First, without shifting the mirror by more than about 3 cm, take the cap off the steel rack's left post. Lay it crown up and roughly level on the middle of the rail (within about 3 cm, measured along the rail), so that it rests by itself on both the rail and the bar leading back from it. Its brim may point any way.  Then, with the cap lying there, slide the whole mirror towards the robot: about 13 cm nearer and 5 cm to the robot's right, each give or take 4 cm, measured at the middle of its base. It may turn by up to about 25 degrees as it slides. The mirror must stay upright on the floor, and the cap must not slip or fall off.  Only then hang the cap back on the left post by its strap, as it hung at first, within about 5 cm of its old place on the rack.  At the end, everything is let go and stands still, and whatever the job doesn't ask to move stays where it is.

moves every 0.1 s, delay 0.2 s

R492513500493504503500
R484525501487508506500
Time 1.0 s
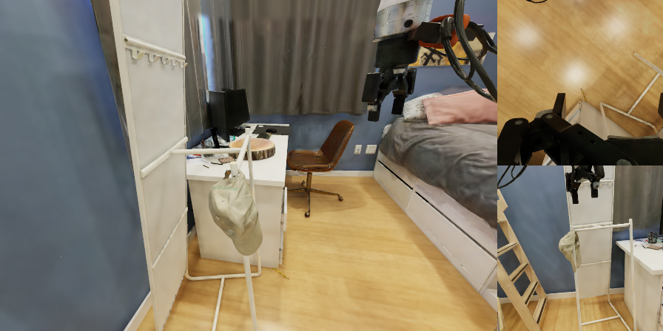C523 R584528372507600503411508455088e615449259

R477536501480512508495
R474540503477514509495
R472539506475515509492
R471538508475515509500
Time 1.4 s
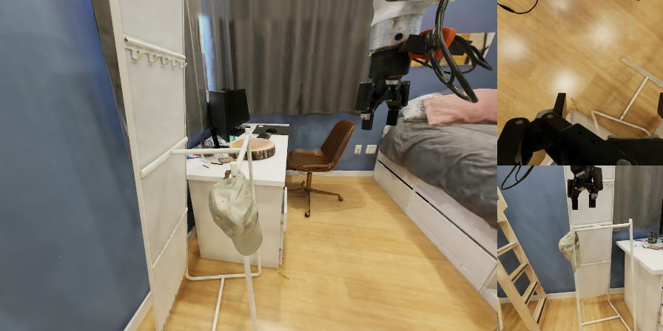C523 R579537371500599490408496462082e613448267

R470536509475515509494
R470535509475515509500
R469535509475515509495
R470534509475515509500
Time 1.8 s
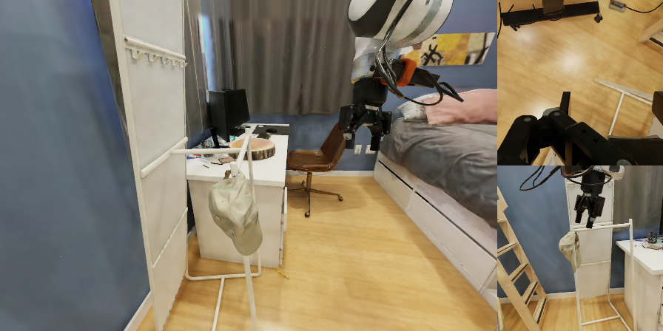C523 R571550371487594468405479478077e607448284

R470534509475514509494
R471534509475514509500
R472535510475514509495
R472535511475515509500
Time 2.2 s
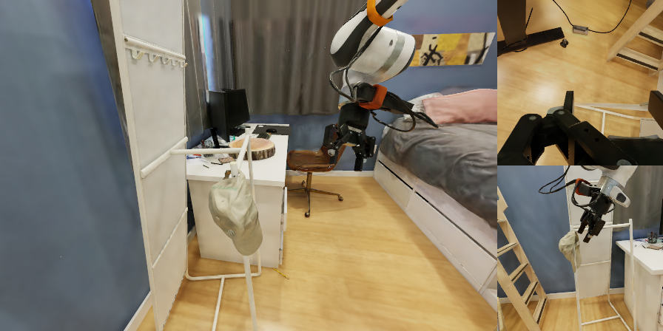C523 R563562371472582450406467498070e601453302

R472535511475515510495
R472535511475514510500
R471535511475514510494
R471535512475514510500
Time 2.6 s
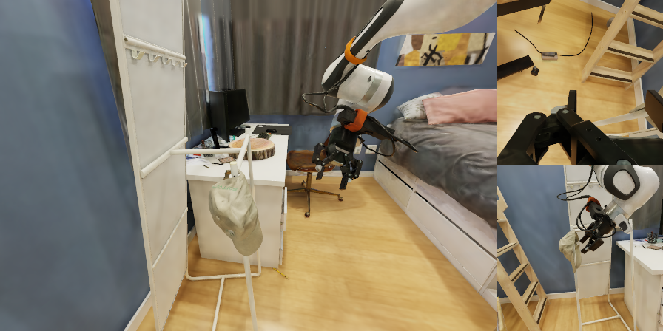C523 R555574372456565438411459520065e597462319

R470535512474514510494
R470534512474513510500
R470535512474513510495
R470535513475513510500
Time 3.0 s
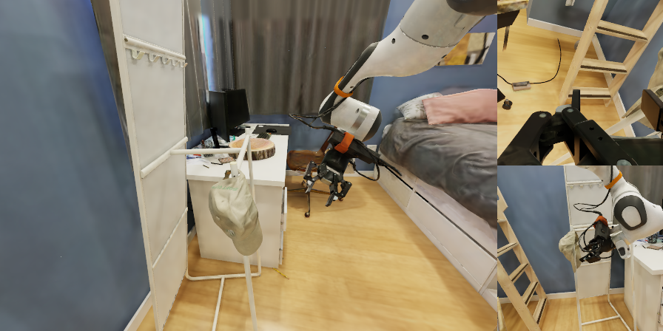C523 R547586372441544432420458542059e595475334

R470535513475514511495
R470534514475514511500
R471534514475514511494
R471534514475513511500
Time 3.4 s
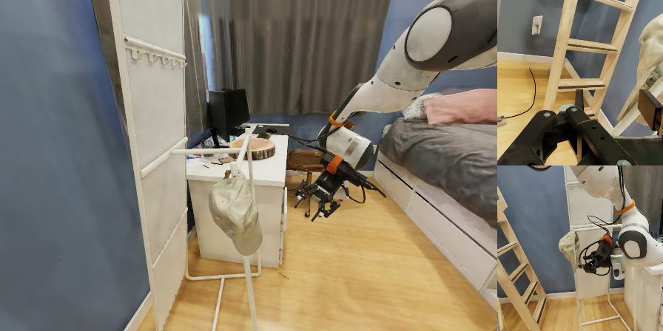C523 R539598373428522434431463562053e596491346

R473532514476512511494
R476527514478511510500
R480522514481509509500
R487512513487506507500
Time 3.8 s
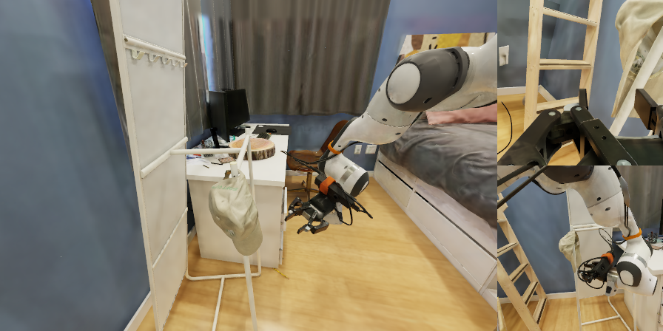C523 R531610374419501442444473578047e598508353

R490507513489505506500
R491504513490504505500
R491503513491504505500
R492503511491503504500
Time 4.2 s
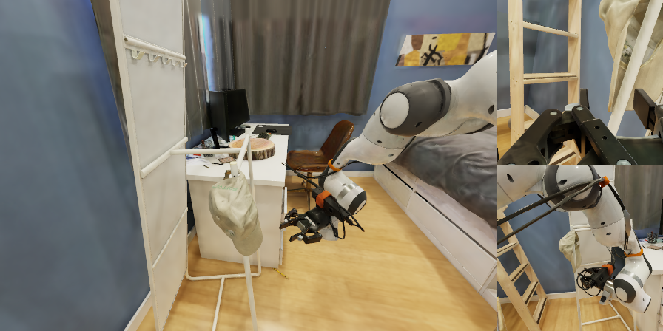C523 R527616375415491448450479584047e600520356

R493504510492503504500
R493503509492503504500
R493503509493503504500
R494503509493503504500
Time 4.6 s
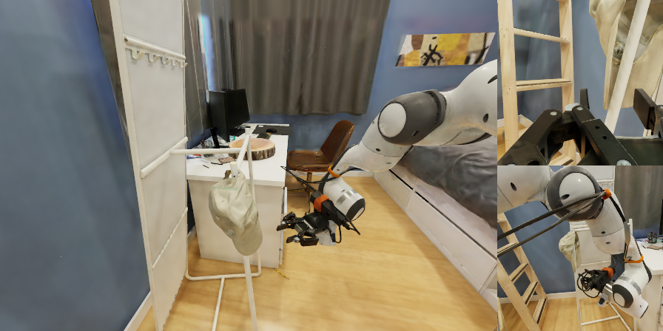C523 R525618375414486451453483587047e600525356

R496500509494503504500
R497498509495502503500
R499495509496501502500
R499494509497500502500
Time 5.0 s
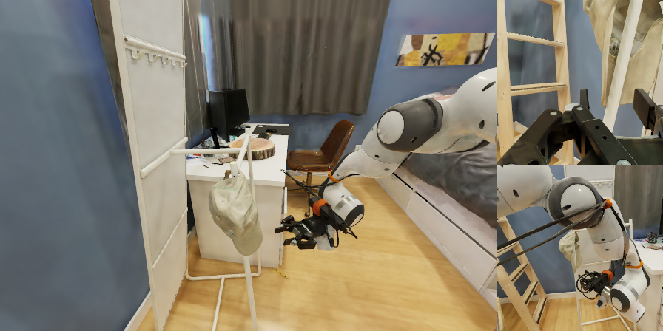C523 R524620376413483454456485588047e601528356

R499493508497500502500
R499494507497500502500
R499496506497501502500
R500498504
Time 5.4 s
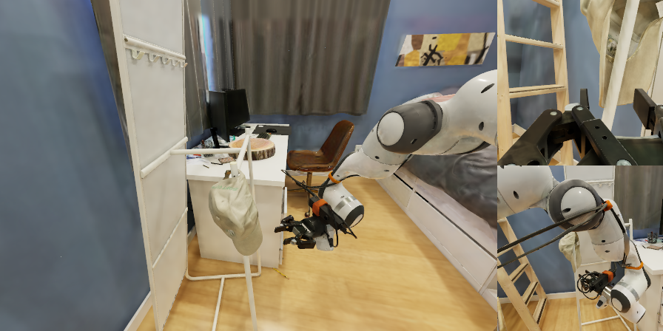C523 R524619377413481454456486589047e601529356

hold
hold
hold
hold
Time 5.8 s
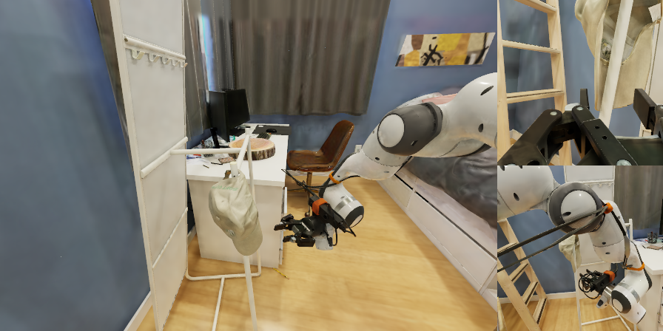C523 R524619378413479455457487589047e602531356

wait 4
R489495490
R477490482501501500500
R470486475501501501500
R467487472
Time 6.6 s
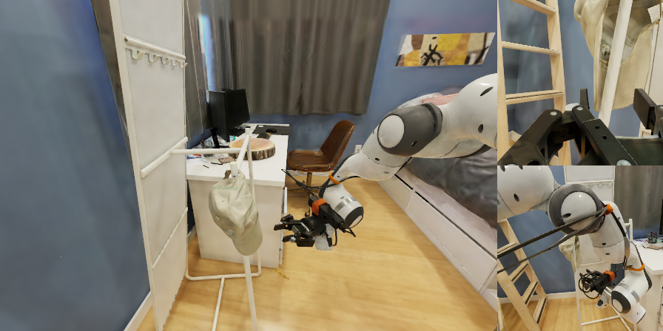C523 R522618377413477455457487589047e601530356

R470489473503501498500
R475491477503501497500
R482493482503502496500
R486495485503502496500
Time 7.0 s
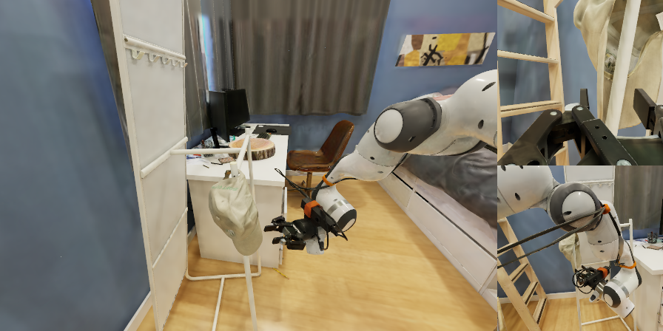C523 R513615372414474456458487590047e598529356

R489496487504502496500
R490498487504501497500
R490498487504501497500
R489499488504501496500
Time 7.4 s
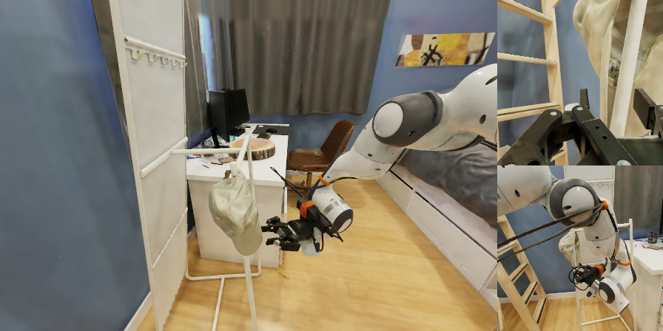C523 R509613369414474456458488590047e596526356

R489499488504501496500
R490499488504501496500
R493499489504501496500
R495500490504501496500
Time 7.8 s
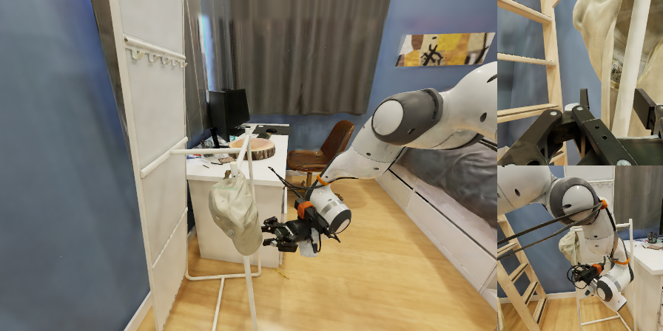C523 R506612368414474457458488590047e595525355

R497501492504501497460
R498501492504500497460
R498502492504500497460
R498501492504500497465
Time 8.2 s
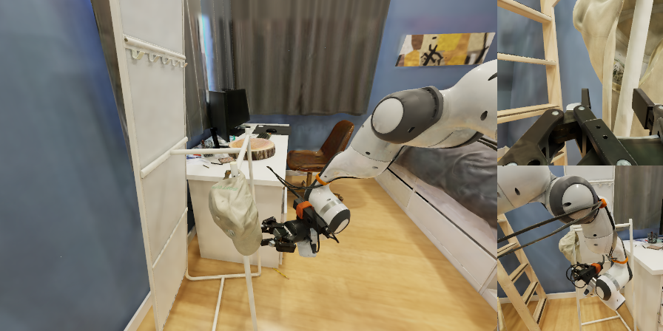C523 R506612368414474457458488590036e595524355

R498501493503500497474
R499500494502500497483
R500500497501500498493
R502500501501500499495
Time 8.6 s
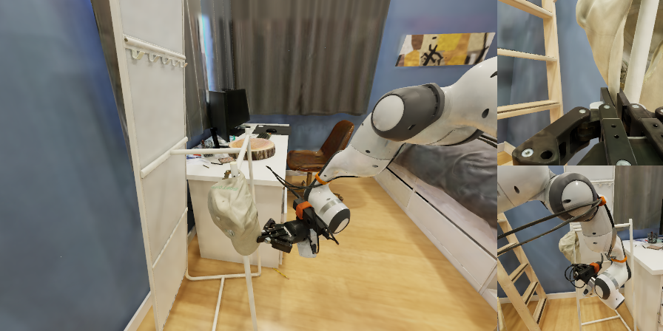C523 R505612366413477456458486590006e594522355

R503500502500500500495
R502500501500500500495
R501500502
R501500502
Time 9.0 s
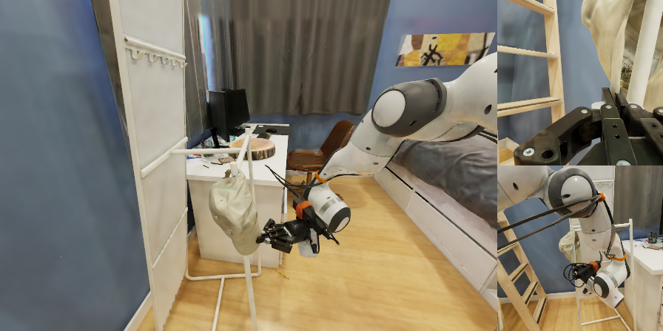C523 R505612365413479456458486590005e594520355

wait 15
R503486503499498499495
R506471504499495498495
R505456498497493497495
R503445490495492496495
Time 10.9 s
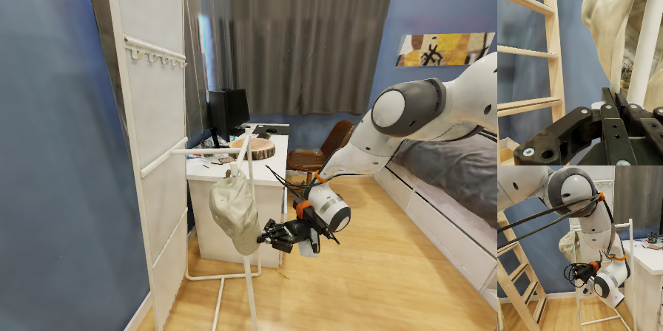C523 R505611366413478455457486589005e594518355

R502438485488490497495
R502437480483489497495
R502439476477487497495
R501444473474486497495
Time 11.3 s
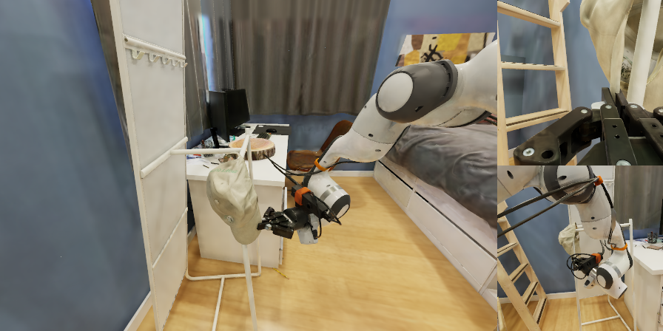C523 R506595367417475450450493586005e594511353

R499446473472486497495
R498446476472486498495
R498446481471486498495
R499446486471486498495
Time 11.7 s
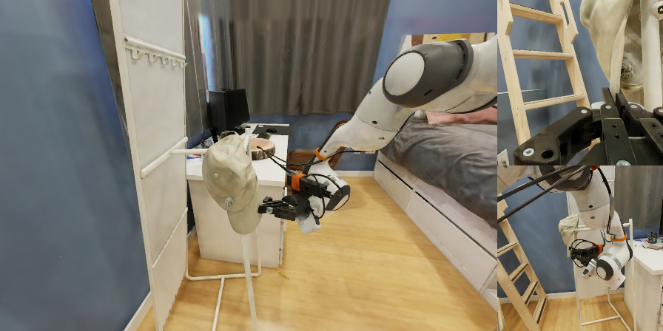C523 R506580363423464447439513578005e594505351

R499447492472486498495
R499447496472486498495
R499448502472486497495
R499449505472486497495
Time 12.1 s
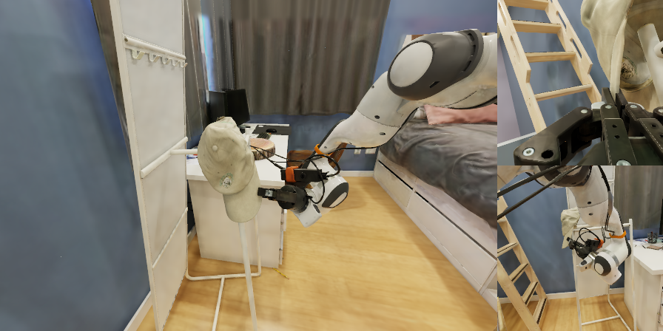C523 R506565363430450449430532564005e595502351

R499450509472486498495
R499451511472485498495
R499452513472485498495
R499453513472485498495
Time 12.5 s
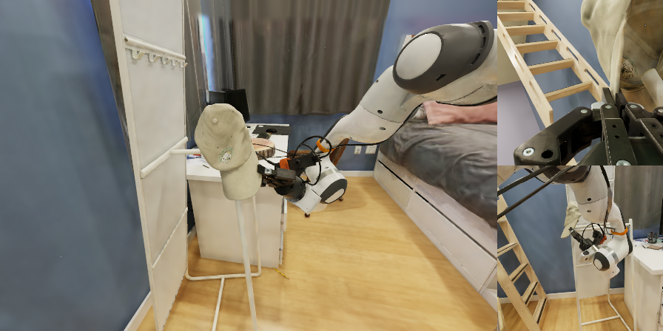C523 R506551369436438455424546545005e597500350

R499459516472485498495
R500464518472485498495
R500473522471484498495
R501481526471484498495
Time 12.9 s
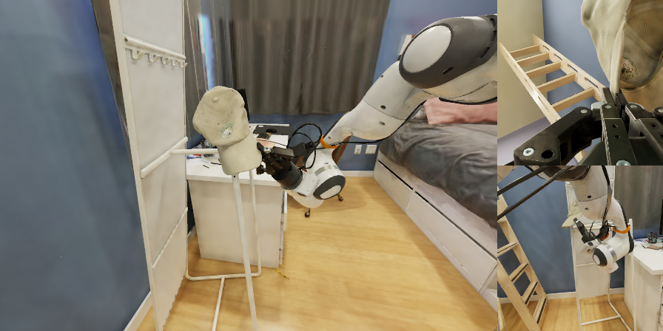C523 R506539378441428465419555521005e599499350

R502492531471485499495
R502501536472485500495
R500505525479489500495
R499511529480489500495
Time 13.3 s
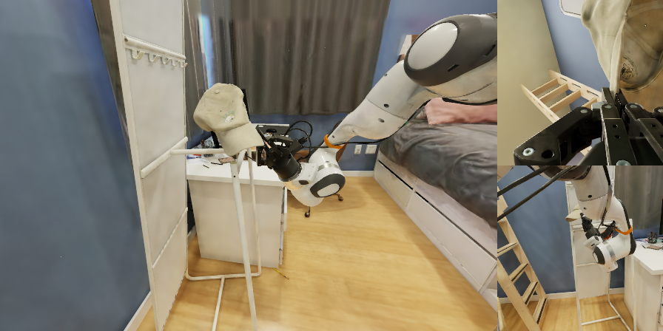C523 R508534388443421477419559496005e601500351

R497514533479488500495
R494512529483490500495
R494517531485491500495
R494521533487492500495
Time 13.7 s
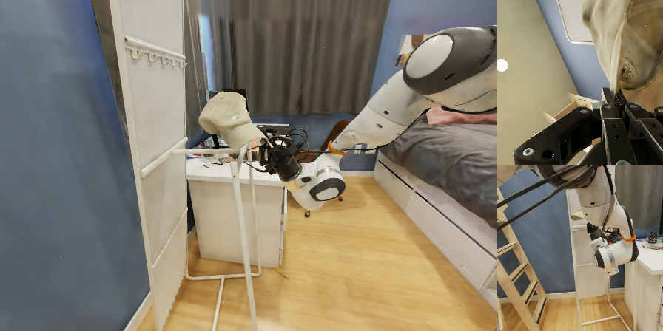C523 R510537398445417487420556478005e603505353

R494521531489493500495
R494522530491494501495
R494522526493495501495
R493521523494496501495
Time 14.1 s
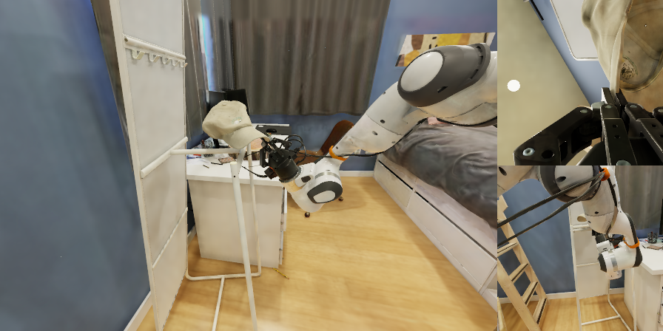C523 R512542406445417492422554469005e604511354

R492518520495497501495
R491515517495497500495
R490512513496497500495
R489511508497497500495
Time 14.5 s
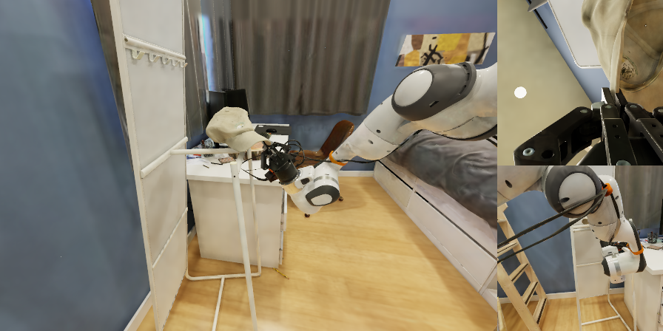C523 R513547412446416494422553466005e604518356

R489511505497497500495
R488513503497498500495
R488514502497498500495
R487514501498497500495
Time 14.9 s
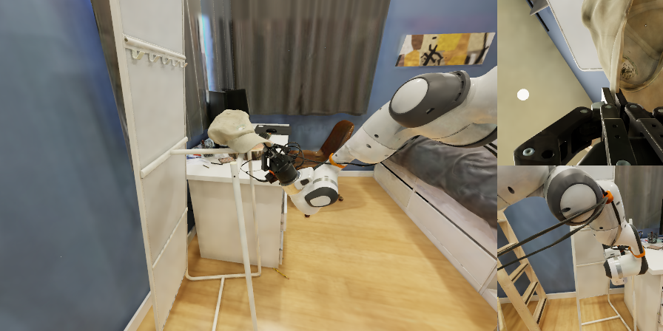C523 R513549415446416495422552465005e604521356

R487511500498497499495
R487508500498497499495
R487505499498497499495
R487504498498497499495
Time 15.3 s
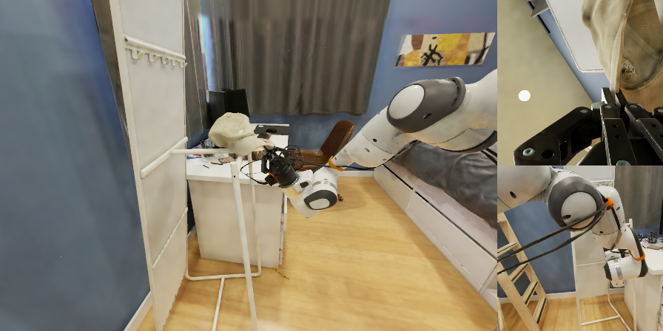C523 R513551415447416496422551465005e603523356

R487504498499497499495
R487504498499497499495
R489504498
R493503497
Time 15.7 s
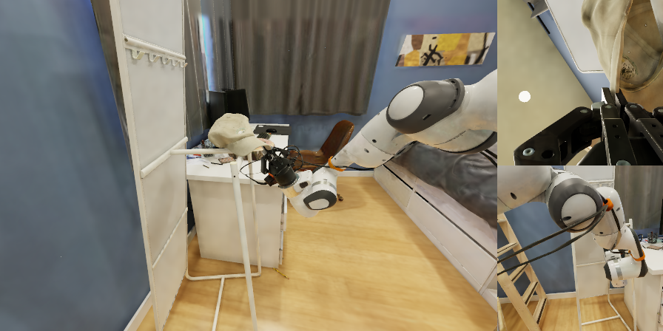C523 R512552416446416496422551464005e603524356

R497503497
R500502498
hold
R502500501
